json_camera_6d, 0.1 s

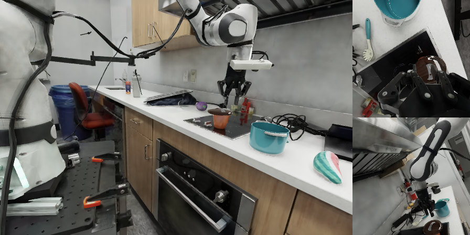R 236 -64 675, -2 93 38, -99 2 -11, 42. Camera 233, 5 -96 -26
{"arm": {"position": [0.236, -0.064, 0.675], "rotation": [0.109, 0.378, -0.919, -0.994, 0.021, -0.110], "gripper": 0.042}}

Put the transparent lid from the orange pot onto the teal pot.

{"arm": {"position": [0.216, -0.074, 0.687], "rotation": [0.147, 0.307, -0.940, -0.988, 0.004, -0.153], "gripper": 0.042}}
